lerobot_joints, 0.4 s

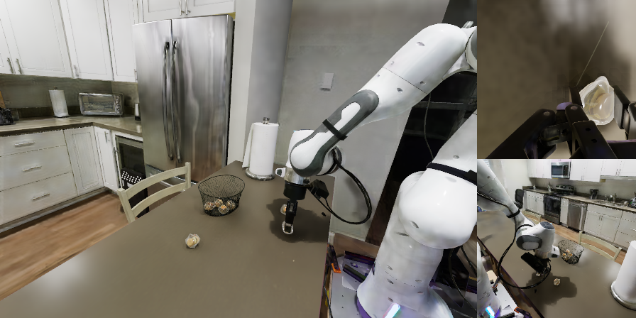R joints -12 -18 -7 -167 13 145 -35, 306 -72 24, -2 18 -98, -11 98 18, 31. Camera 224 558 483, 40 -85 -33, -89 -45 7
{"j1.pos": -11.9, "j2.pos": -17.7, "j3.pos": -6.7, "j4.pos": -167.3, "j5.pos": 12.9, "j6.pos": 144.8, "j7.pos": -34.9, "grip.pos": 35}

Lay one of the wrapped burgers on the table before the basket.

{"j1.pos": -12.0, "j2.pos": -17.4, "j3.pos": -6.7, "j4.pos": -166.7, "j5.pos": 12.9, "j6.pos": 144.4, "j7.pos": -35.0, "grip.pos": 35}
